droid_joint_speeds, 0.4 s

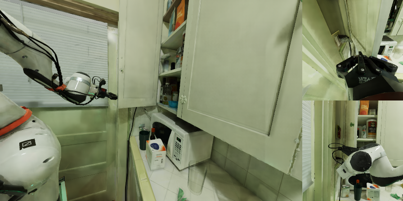R joints 7 -33 43 -143 -68 134 -60, 430 301 415, 93 -24 -29, -29 -94 -16, 0. Camera 54 -409 515, 71 69 -13, 70 -71 7

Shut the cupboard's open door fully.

[0.05, -0.23, -0.24, -0.23, -0.05, 0.17, -0.16, 1.00]
